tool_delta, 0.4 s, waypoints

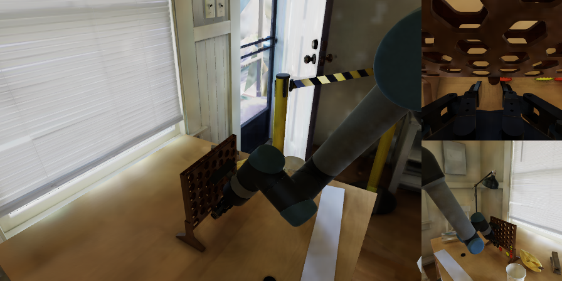R -9 579 615, -44 84 31, 58 0 81, 27. Camera 633, -3 47 88, 100 6 0

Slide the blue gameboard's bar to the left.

R503498499500501500499
